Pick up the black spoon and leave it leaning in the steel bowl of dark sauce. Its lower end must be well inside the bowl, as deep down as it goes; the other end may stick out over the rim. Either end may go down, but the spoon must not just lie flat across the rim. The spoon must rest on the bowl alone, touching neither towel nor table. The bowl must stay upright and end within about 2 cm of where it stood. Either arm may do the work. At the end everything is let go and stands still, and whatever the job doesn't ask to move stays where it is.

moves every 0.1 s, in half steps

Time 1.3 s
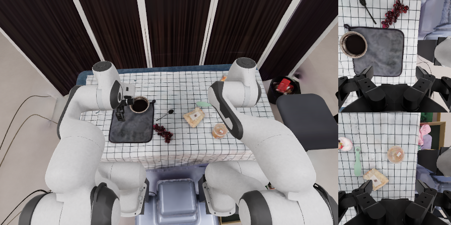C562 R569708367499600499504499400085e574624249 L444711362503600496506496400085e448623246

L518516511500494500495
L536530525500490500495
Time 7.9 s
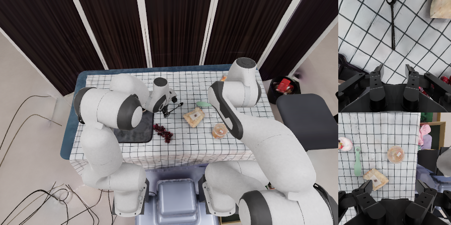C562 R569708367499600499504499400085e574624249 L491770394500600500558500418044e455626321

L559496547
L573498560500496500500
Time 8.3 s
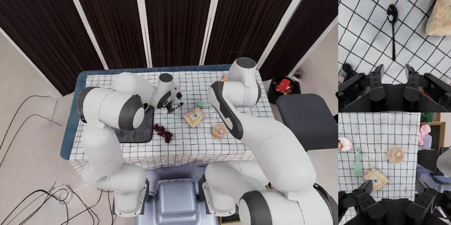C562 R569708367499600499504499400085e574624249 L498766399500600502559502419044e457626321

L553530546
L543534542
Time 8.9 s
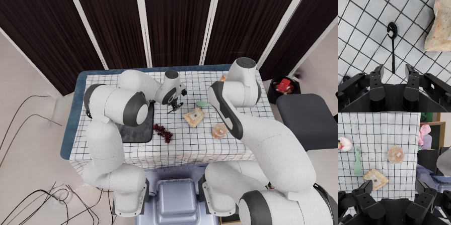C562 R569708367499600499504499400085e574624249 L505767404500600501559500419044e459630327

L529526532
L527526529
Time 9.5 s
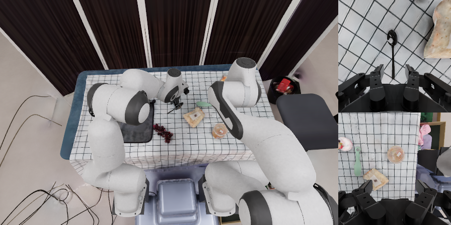C562 R569708367499600499504499400085e574624249 L508767407501600501559500420044e461631329

L511526518
L509526518
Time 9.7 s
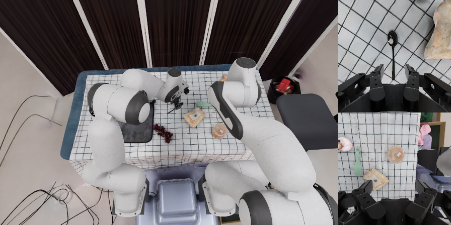C562 R569708367499600499504499400085e574624249 L509768407501600500560500420044e461632329

L509524516
L508518512
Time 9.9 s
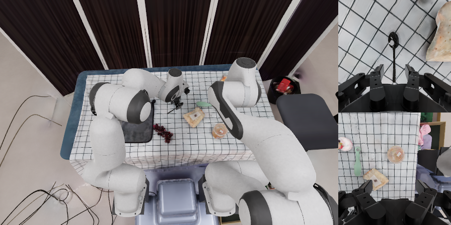C562 R569708367499600499504499400085e574624249 L509770408500600500560500420044e462633331

L505510507
hold
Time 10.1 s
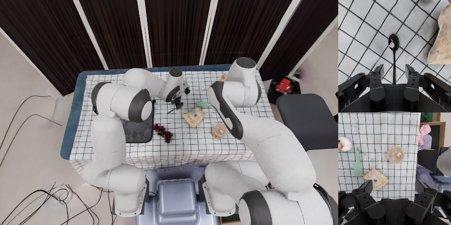C562 R569708367499600499504499400085e574624249 L510772409500600499560499420044e462635332

L498494500
L496492497
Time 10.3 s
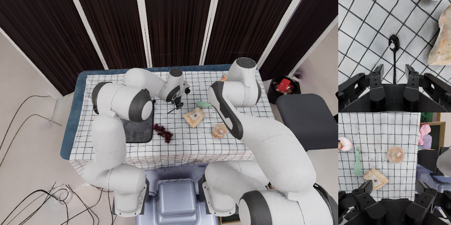C562 R569708367499600499504499400085e574624249 L510772410500600499560499420044e462635333

L497492495
L495492495
L495492495
L495492495
L495492495
L495492495
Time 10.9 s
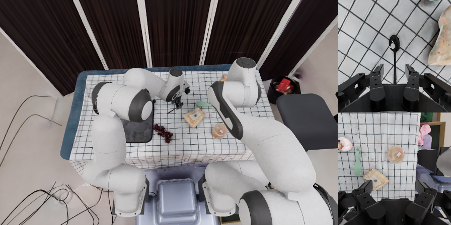C562 R569708367499600499504499400085e574624249 L510771410500600500560499420044e462635333

L495494495
L497498493
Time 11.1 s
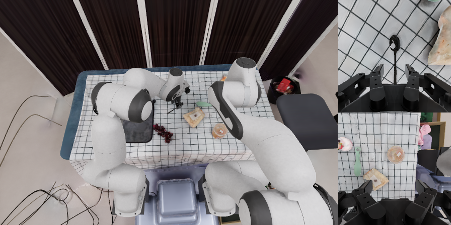C562 R569708367499600499504499400085e574624249 L510771410500600500560500420044e462635332

L497500493
L499502496
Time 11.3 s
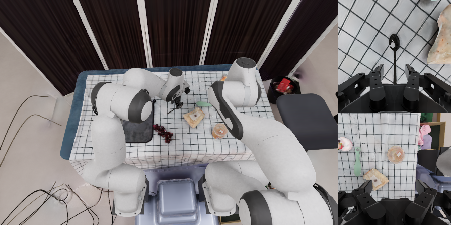C562 R569708367499600499504499400085e574624249 L510771409500600500560500420044e462634332

hold
hold
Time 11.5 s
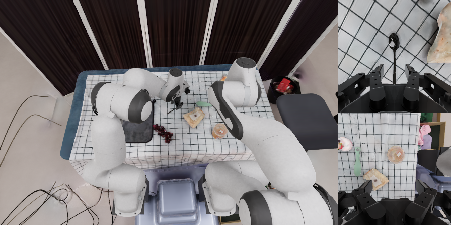C562 R569708367499600499504499400085e574624249 L510771409500600499560500420044e462634332

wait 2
L503506505
L507510507502498500500
L506510509
L508516512502496500500
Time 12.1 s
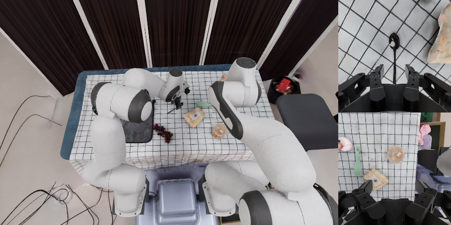C562 R569708367499600499504499400085e574624249 L509771409500600500561500421044e462634332

L512522512
L512522512
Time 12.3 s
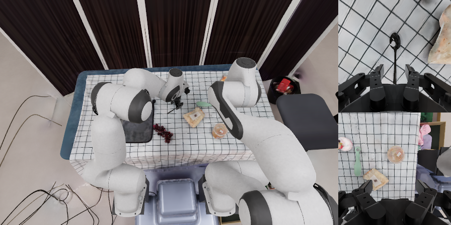C562 R569708367499600499504499400085e574624249 L509771409499600500561500421044e462634332

L514528513500498498495
L514534515500498498495
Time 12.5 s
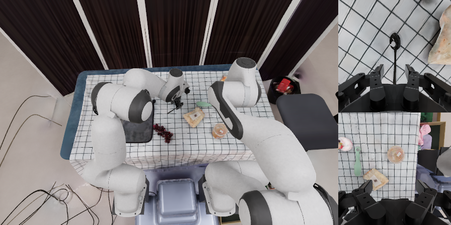C562 R569708367499600499504499400085e574624249 L509771409499600500562501421041e462634332

L514534515500498498495
L514538515
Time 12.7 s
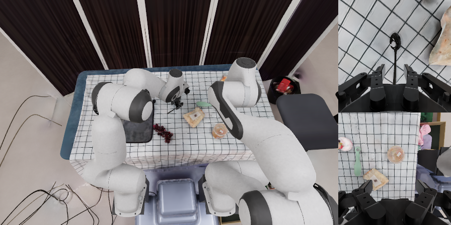C562 R569708367499600499504499400085e574624249 L509772409499600500562500422039e462635332

L516538515
L516536515
